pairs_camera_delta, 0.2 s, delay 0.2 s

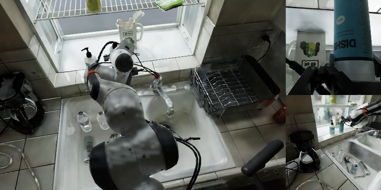R -147 -222 994, -24 -30 92, -96 23 -17, 62. Camera 885, -1 -60 -80

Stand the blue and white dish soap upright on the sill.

position x=+3 y=-3 z=+3 rotation rx=+0.0 ry=-0.1 rz=-0.2 grip=+26
